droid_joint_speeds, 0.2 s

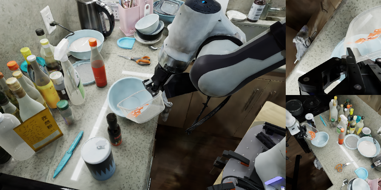R joints 12 -17 4 -156 -3 156 45, 443 124 172, 27 3 -96, 39 91 14, 7. Camera 178 492 666, 44 -50 -74, -75 -66 0

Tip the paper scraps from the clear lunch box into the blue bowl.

[-0.01, -0.05, 0.16, -0.03, 0.03, -0.08, 0.26, 1.00]
